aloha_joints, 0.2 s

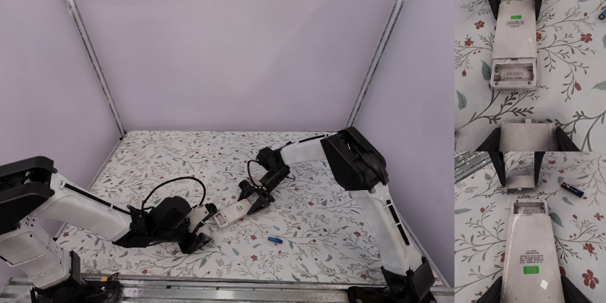R joints 33 137 93 -46 -56 -89, 285 -45 15, -45 70 -56, 84 54 -1, 55. L joints -61 93 28 18 -3 -3, 178 90 19, 38 -58 -72, -85 -53 -2, 54. Camera -175 -5 653, 76 3 -65, 3 -100 -2
[-1.068, 1.618, 0.487, 0.313, -0.049, -0.050, 0.59, 0.577, 2.389, 1.625, -0.806, -0.977, -1.550, 0.60]

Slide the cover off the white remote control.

[-1.068, 1.618, 0.487, 0.313, -0.049, -0.050, 0.83, 0.577, 2.389, 1.625, -0.806, -0.977, -1.550, 0.33]
